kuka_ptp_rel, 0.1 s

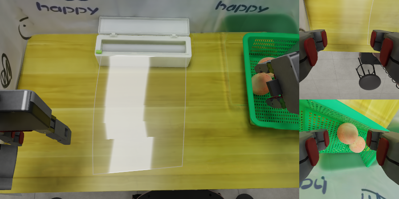R joints -113 -122 -91 94 22 39 -103, 519 -222 127, 44 -14 -89, 88 30 38, 94. L joints -149 -72 116 -115 -73 148 -71, 339 435 181, 1 3 -100, -2 -100 -3, 106. Camera 171 166 829, 39 -2 -92, -2 -100 1

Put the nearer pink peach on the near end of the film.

R: PTP_REL {A1 0.21, A2 -0.01, A3 0.20, A4 0.59, A5 0.07, A6 -0.51, A7 -0.26}
R: GRIP(94.8)
